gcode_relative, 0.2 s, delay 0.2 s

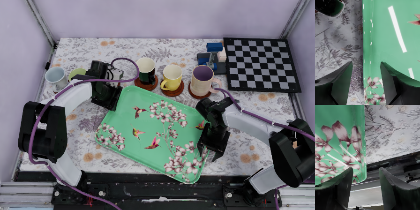R 138 -159 49, -11 1 -99, -42 -91 3, 44. L 346 231 58, 36 -17 -92, -42 -91 1, 43. Camera -176 4 948, 51 3 -86, 1 -100 -2

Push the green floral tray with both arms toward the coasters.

T1 G91 G1 X-1.1 Y-0.4 Z-5.4 A-0.1 B0.1 C-0.3 S43.9
T2 G91 G1 X-1.3 Y0.3 Z-5.9 A0.0 B0.0 C0.0 S43.9
